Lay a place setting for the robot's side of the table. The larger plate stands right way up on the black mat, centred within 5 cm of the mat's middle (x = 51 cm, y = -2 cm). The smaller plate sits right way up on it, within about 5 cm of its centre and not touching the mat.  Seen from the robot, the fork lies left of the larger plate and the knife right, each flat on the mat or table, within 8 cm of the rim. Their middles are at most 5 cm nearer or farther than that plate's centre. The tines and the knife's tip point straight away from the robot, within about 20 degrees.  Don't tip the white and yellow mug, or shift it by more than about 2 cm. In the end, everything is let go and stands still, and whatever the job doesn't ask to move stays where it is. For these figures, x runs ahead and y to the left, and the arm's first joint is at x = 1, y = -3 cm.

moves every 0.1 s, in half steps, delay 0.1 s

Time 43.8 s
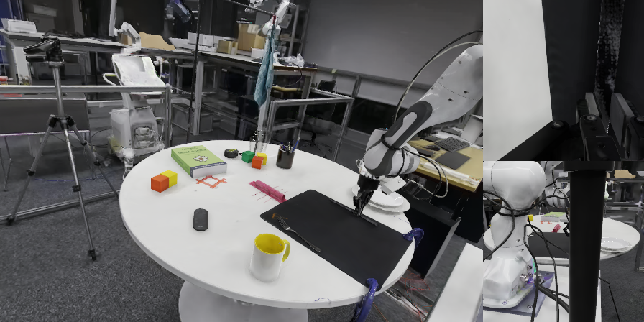C523 R636638473501600500423501436014e662485404

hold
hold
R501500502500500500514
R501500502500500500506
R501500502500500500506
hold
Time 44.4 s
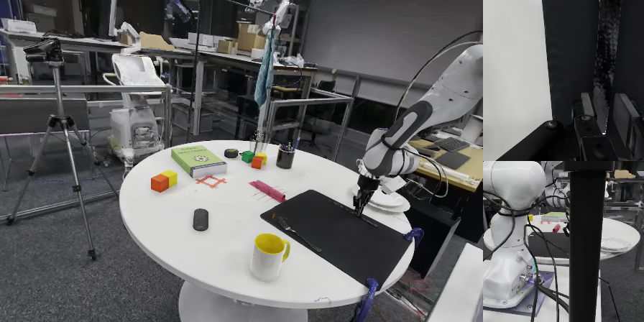C523 R636638473501600500423501436020e662485404

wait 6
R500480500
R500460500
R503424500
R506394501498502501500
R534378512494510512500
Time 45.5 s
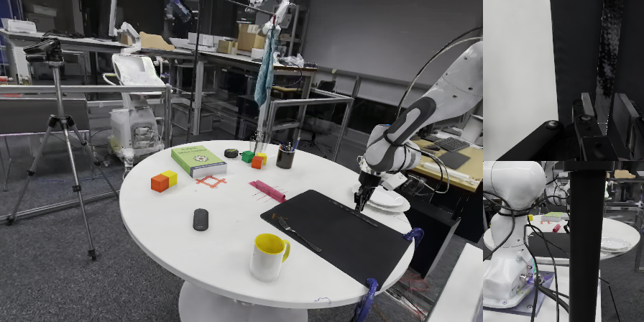C523 R637632475501600500424501435019e664482402

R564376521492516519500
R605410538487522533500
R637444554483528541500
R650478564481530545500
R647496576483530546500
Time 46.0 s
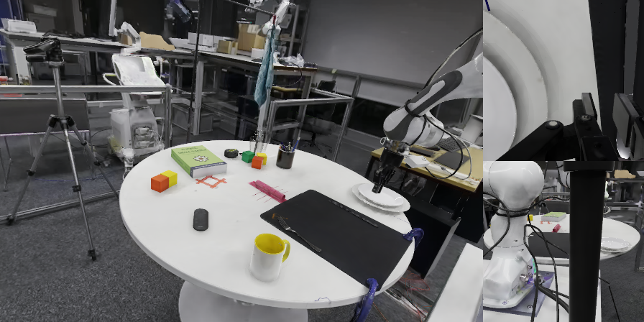C523 R654614481486599494418484445019e678475396

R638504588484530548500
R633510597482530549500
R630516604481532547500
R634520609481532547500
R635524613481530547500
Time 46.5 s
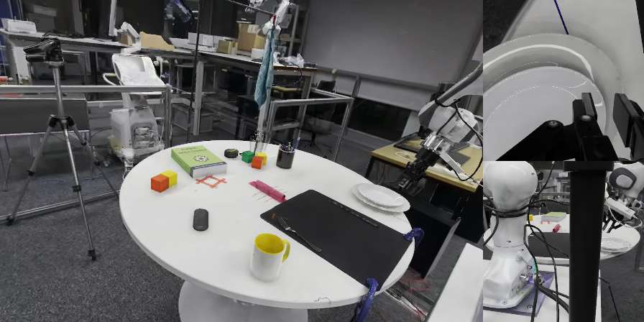C523 R683611490458590489417457465019e691479404

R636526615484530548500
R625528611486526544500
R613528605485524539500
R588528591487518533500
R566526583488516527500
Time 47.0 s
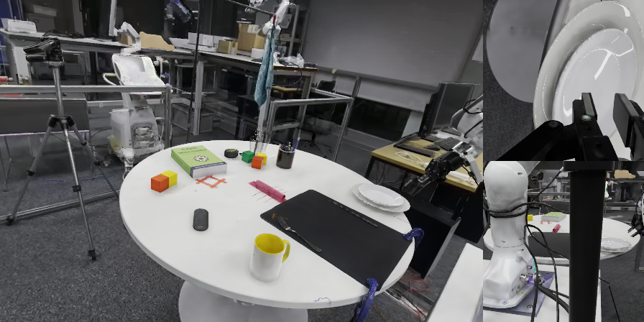C523 R713610504431572491429431487019e710497420

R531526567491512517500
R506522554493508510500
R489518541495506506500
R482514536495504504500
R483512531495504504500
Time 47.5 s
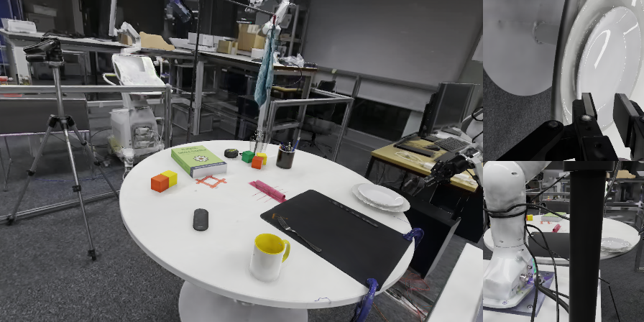C523 R721612510425566492434425492019e718509425

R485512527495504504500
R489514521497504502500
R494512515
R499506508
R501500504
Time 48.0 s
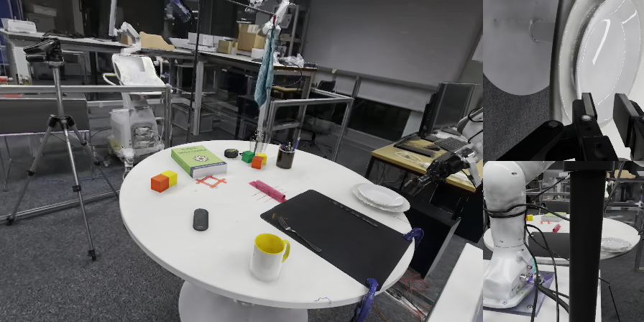C523 R719613514424565492436424495019e719512426

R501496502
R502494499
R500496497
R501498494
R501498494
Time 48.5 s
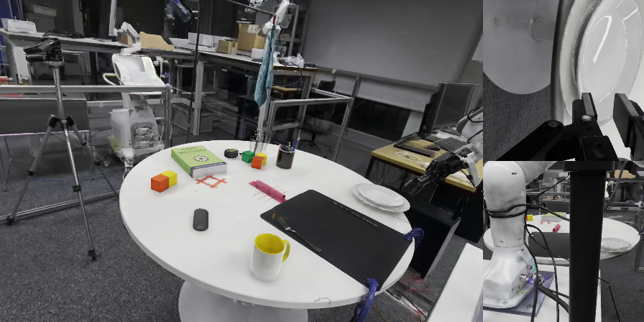C523 R719613514424565492435424495019e719513427

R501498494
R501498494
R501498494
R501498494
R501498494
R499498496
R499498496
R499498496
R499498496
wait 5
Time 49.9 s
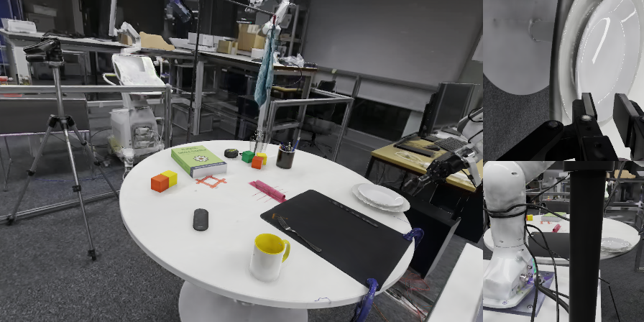C523 R719613514424565492436424495019e719513427

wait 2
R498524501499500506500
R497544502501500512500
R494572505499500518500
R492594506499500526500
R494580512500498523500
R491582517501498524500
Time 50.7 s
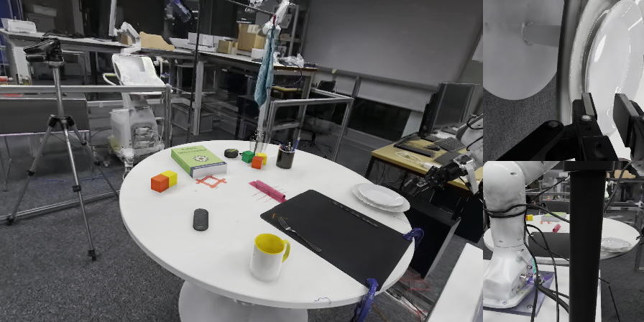C523 R718621511420560492440420497019e721518428

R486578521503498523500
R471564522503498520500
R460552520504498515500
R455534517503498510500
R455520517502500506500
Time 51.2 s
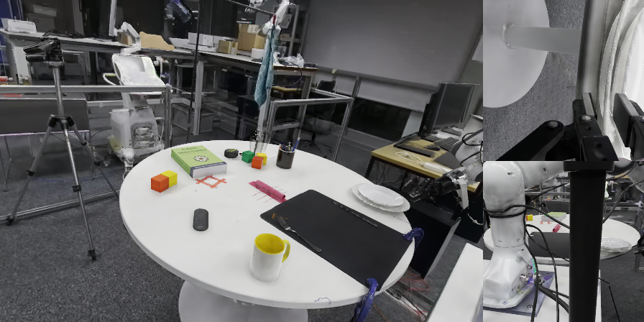C523 R713633511414550491450414497019e725530430

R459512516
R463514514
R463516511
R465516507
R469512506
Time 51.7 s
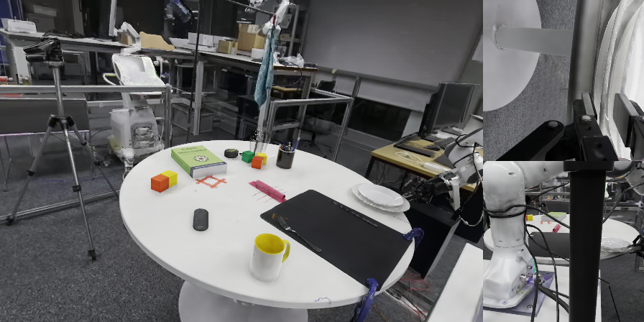C523 R707635512413548490452412497019e723532431

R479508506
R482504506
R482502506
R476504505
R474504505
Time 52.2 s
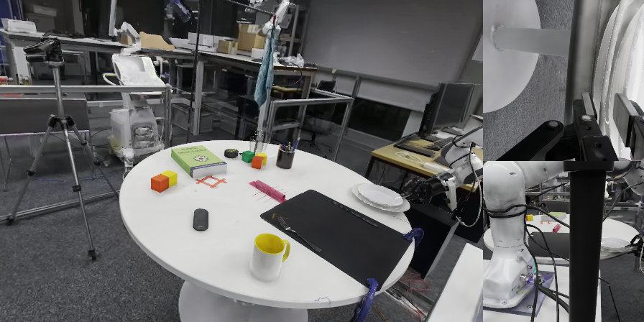C523 R704636512413548490452412497019e721531432

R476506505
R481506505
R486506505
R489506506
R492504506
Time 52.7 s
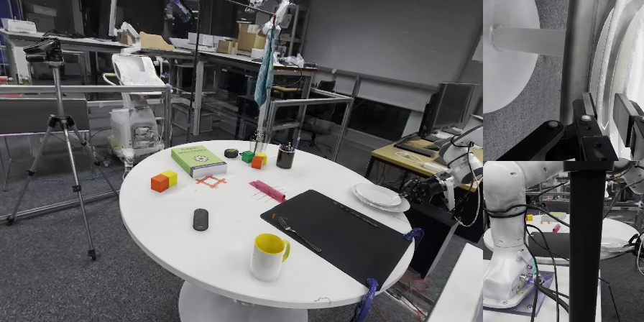C523 R701636512413548490452413497019e720529432

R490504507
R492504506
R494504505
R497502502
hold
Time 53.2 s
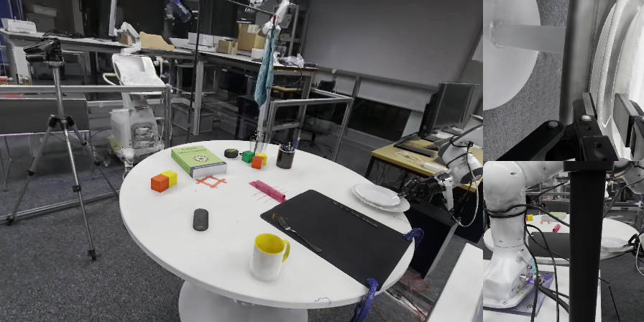C523 R700636512413549491451413497019e720529432

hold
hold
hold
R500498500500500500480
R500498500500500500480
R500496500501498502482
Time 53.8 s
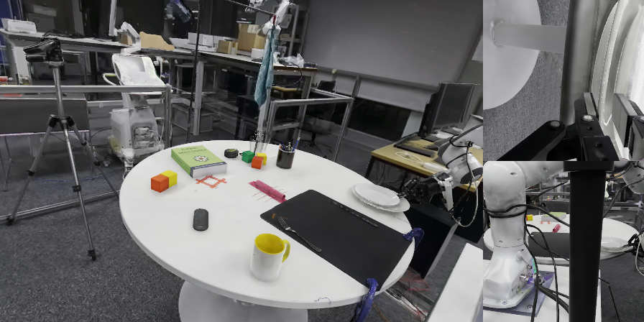C523 R700637512413549492451413497014e720529432

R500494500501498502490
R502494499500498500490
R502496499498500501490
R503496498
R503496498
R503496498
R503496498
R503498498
